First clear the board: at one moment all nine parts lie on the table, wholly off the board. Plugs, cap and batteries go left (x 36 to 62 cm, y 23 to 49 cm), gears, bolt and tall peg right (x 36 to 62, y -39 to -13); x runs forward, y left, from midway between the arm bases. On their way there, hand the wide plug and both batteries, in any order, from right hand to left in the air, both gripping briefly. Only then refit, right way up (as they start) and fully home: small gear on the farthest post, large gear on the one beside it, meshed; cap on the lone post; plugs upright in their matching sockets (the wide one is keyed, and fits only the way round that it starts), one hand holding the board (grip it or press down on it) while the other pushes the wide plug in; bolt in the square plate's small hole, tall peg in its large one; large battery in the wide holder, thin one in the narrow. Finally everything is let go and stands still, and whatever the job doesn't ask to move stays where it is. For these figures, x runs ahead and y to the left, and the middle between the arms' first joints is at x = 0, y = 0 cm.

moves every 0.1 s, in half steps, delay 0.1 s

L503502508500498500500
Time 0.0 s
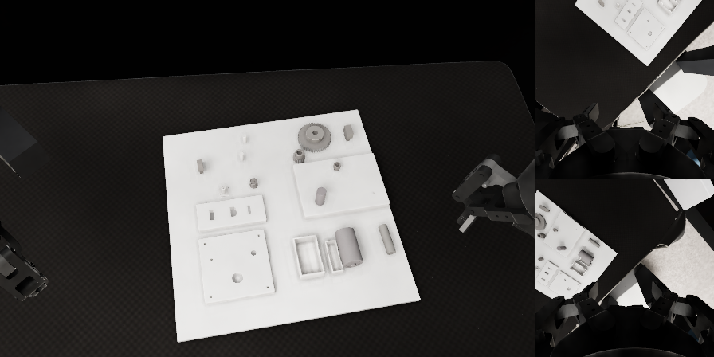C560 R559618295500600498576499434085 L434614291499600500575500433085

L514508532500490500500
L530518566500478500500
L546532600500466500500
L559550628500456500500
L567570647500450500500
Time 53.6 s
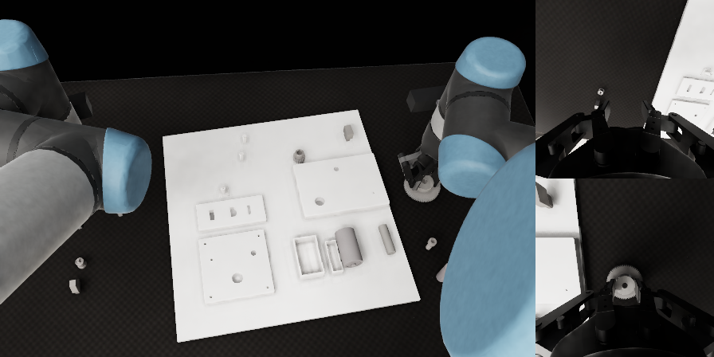C560 R567686355500600500598500518036 L434664327508598481594498533050

R500500500500500500510
hold
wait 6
R500486500
R500470500
R487454505
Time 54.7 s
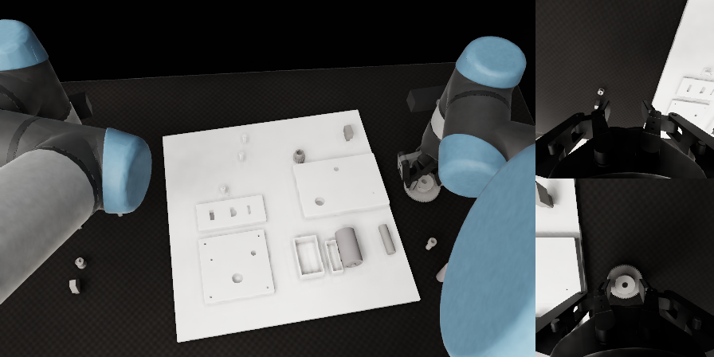C560 R567684355500600499598500518045 L434664327508598481594498533050

R475446509
R460446511
R456448513
R458458513
R464464512
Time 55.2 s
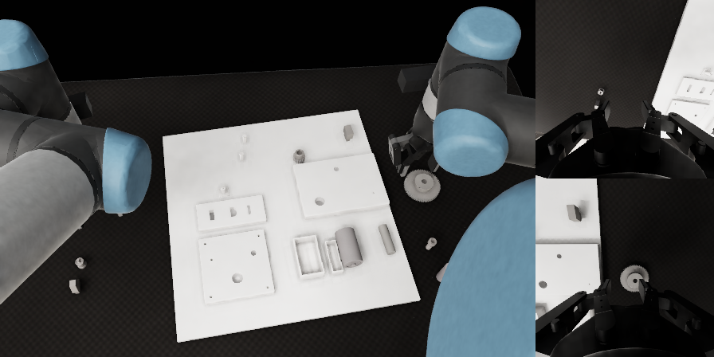C560 R559674357500600499598500518045 L434664327508598481594498533050

R479478508
R490488503
R498494502
R498494502
R498494502
R498494502
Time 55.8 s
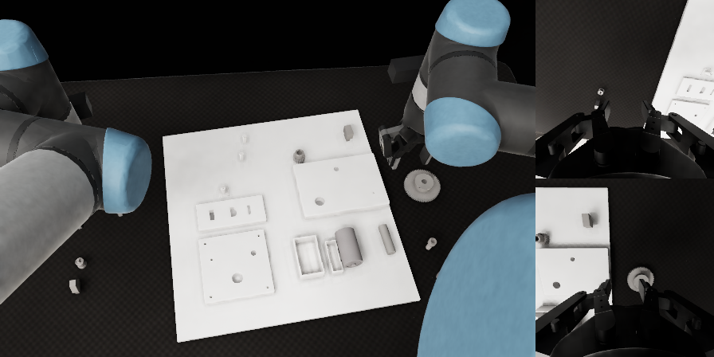C560 R557672357500600499598500518045 L434664327508598481594498533050

R500496502
hold
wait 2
R476500511
R413502534
R336506557
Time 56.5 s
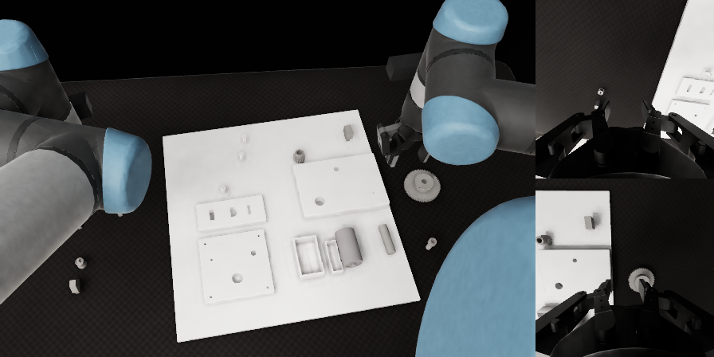C560 R552671360500600500598500518045 L434664327508598481594498533050

R281514560
R279518544
R334516522
R419510506
R480508500
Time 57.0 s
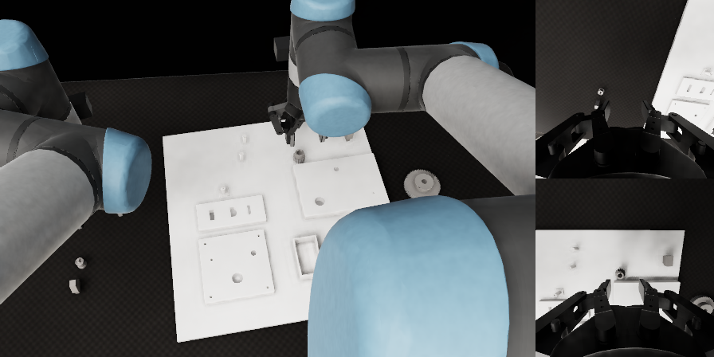C560 R512673369500600500598500518045 L434664327508598481594498533050

R500508498
R502506498
R502504498
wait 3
R500524500
R500564500
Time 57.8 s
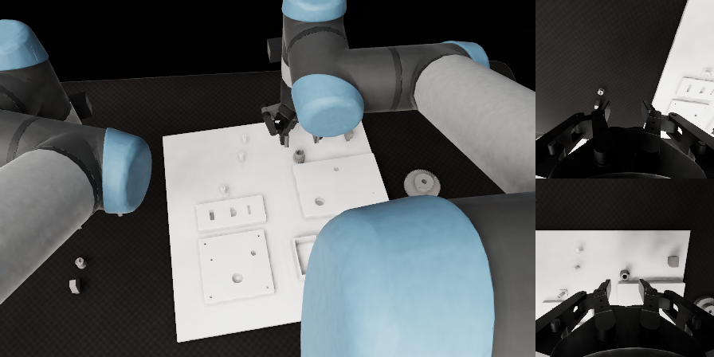C560 R512674369500600500598500518045 L434664327508598481594498533050

R500580500
R500552500
R500516500
hold
hold
